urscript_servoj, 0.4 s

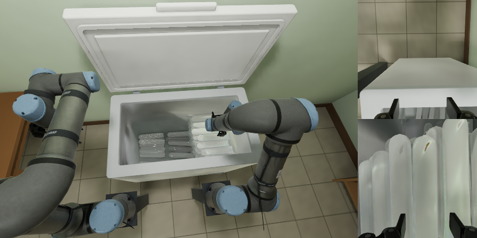R joints -93 -129 -124 -28 97 -92, 421 -382 548, -18 13 -97, 98 -2 -19, 59. L joints 93 -79 95 74 90 92, 351 409 910, 0 0 -100, 100 0 0, 64. Camera 78 1 1688, 38 -9 -92, -11 -99 5
servoj([-1.6215, -2.2448, -2.1718, -0.4882, 1.6887, -1.6052]) # right
rq_move(84) # right
servoj([1.6169, -1.3810, 1.6652, 1.2880, 1.5737, 1.6111]) # left
rq_move(68) # left

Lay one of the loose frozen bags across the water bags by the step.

servoj([-1.6040, -2.3357, -2.1873, -0.3713, 1.6828, -1.5861]) # right
rq_move(85) # right
rq_move(69) # left
